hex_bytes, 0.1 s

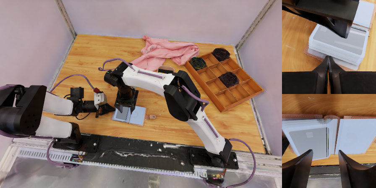R -72 679 302, 2 100 -3, 99 -3 -16, 46. L -142 693 315, 93 33 18, 18 2 -98, 0. Camera 714, 0 86 50, 100 0 0

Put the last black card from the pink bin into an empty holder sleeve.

7FF80280B8008008007CD8008008008067FD7F3FFF
